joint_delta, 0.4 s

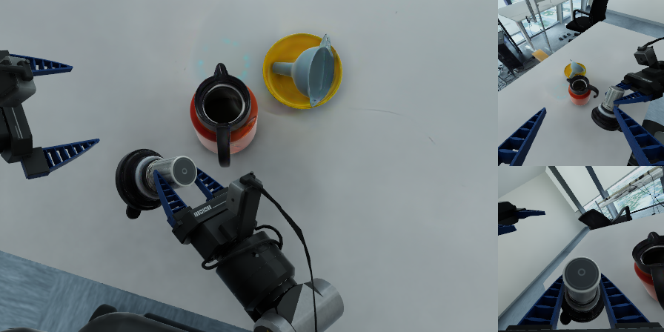R joints 3 -21 32 -130 133 -33 92, 314 93 253, 52 84 -14, 64 -49 -59, 47. L joints 22 79 42 -134 -66 -52 -66, 339 219 377, 54 -63 -56, -76 -65 0, 101. Camera 198 -64 1104, 19 6 -98, 32 -95 0

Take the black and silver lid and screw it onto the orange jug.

R475420414584044601502483 L356723338552626594550500
